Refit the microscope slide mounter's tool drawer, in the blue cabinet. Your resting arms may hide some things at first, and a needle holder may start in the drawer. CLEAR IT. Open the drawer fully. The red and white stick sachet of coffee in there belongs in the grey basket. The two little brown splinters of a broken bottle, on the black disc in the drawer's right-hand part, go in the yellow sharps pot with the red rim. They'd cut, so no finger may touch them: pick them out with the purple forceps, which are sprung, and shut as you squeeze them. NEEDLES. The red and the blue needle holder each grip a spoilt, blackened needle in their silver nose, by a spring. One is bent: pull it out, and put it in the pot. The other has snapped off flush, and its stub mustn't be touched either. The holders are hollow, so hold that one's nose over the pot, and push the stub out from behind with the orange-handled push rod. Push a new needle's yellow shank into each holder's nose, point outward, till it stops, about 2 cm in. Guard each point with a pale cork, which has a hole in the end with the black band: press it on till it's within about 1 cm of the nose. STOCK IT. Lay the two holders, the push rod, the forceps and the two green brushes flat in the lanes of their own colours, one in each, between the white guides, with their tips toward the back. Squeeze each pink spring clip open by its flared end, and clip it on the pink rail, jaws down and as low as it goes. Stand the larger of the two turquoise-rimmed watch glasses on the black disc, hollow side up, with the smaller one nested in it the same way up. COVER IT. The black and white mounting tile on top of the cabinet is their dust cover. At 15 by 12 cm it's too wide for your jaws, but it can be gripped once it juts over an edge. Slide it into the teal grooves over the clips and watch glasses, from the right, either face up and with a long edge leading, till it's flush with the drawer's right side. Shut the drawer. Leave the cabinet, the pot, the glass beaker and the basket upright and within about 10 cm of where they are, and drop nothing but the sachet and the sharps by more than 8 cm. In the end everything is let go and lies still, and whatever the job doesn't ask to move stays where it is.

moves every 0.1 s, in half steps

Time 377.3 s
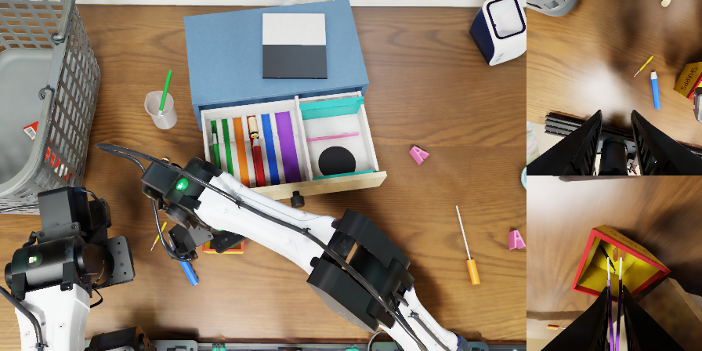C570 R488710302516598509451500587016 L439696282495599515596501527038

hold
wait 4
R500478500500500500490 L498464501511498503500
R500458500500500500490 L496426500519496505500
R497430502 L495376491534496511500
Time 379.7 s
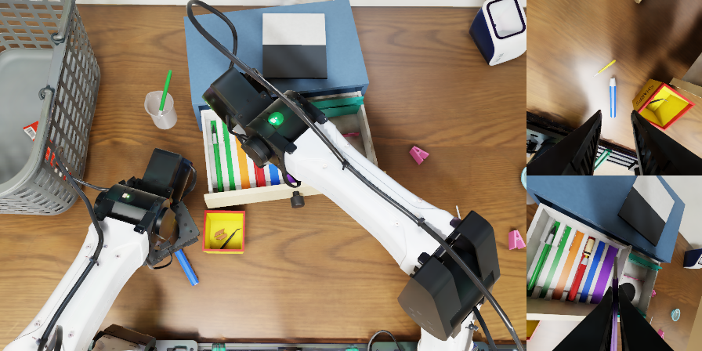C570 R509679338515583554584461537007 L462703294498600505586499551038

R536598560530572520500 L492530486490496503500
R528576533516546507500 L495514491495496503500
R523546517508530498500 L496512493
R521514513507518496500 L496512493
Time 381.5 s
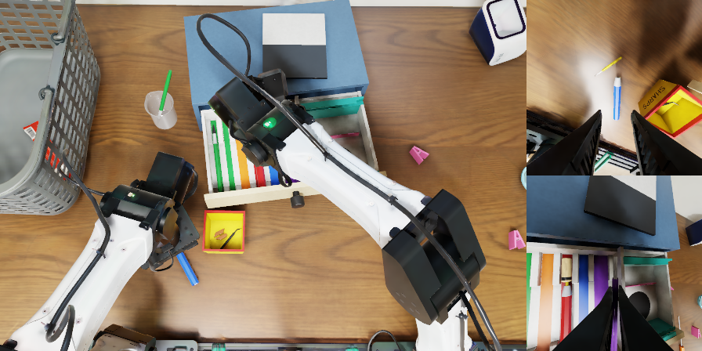C570 R513690343525578558592463509007 L461706292496600502585503552038

hold
hold
hold
R498530497
R494558494
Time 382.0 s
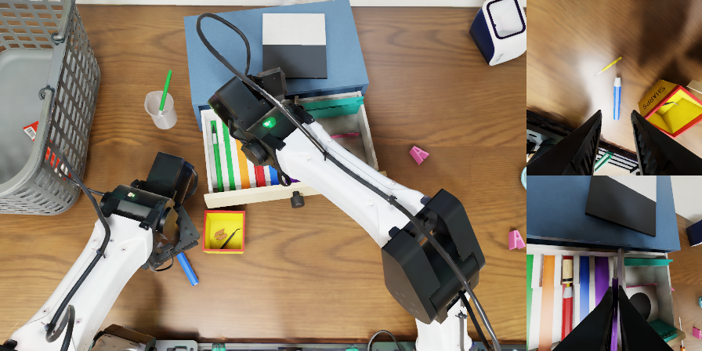C570 R512691344524577559593464509007 L461706292496600502585503552038

R498576492
R505586484493500495500
R505570484494500497500
R504554486
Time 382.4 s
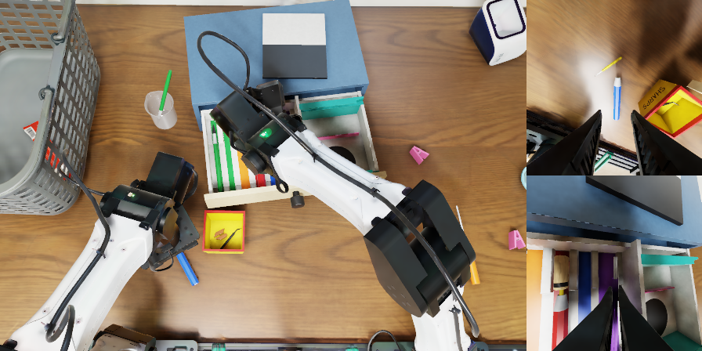C570 R512701344525578558593463509007 L461706292496600502585503552038

R502536487
R502526487
R502520487
R500518488
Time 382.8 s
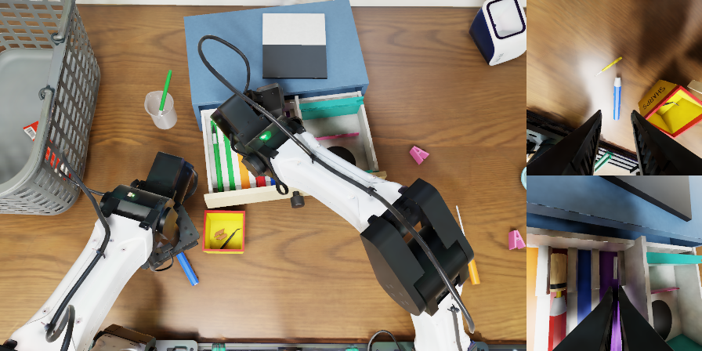C570 R512703344525578558593463509007 L461706292496600502585503552038

R502518487
R500514488
R501512490497502499508
R502510492497502499508
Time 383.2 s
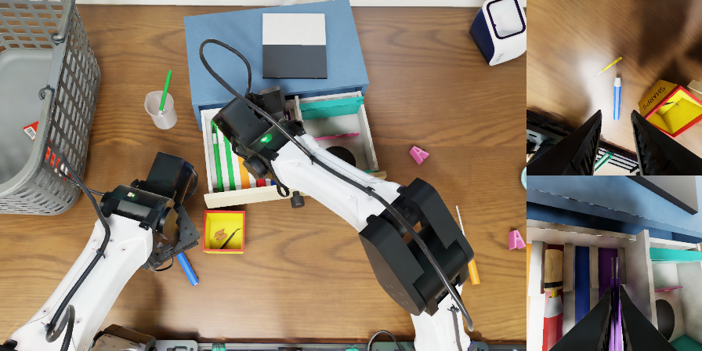C570 R513704344526578557593463509012 L461706292496600502585503552038

R500504496500500500505
hold
hold
hold
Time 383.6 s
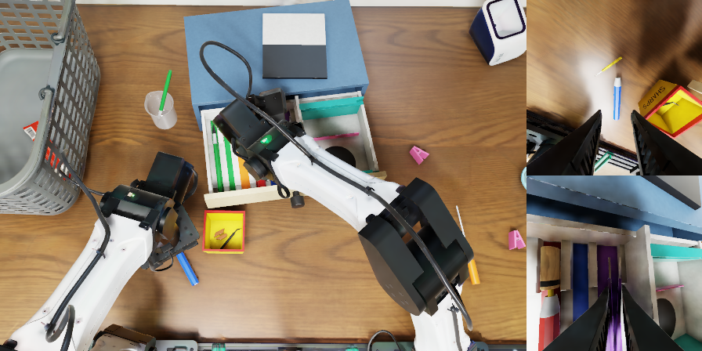C570 R513705343526578557593463508015 L461706292496600502585503552038

R497498499500500500509
R497498499500500500509
R495500498
R494502497
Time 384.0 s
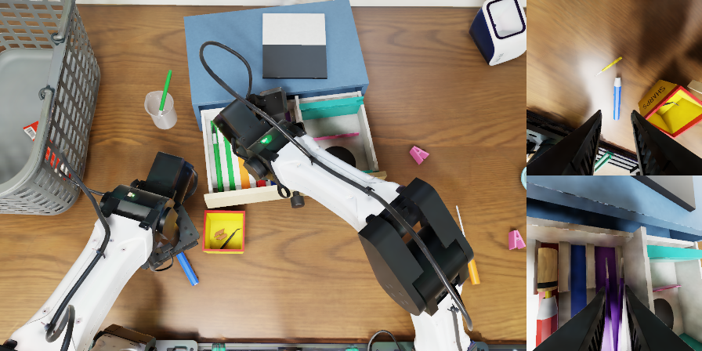C570 R514705343527577557592462507023 L461706292496600502585503552038

R494502497
R494500497
R495500498
R495500498
R495500498
R496500500
R496500500
R496500500
hold
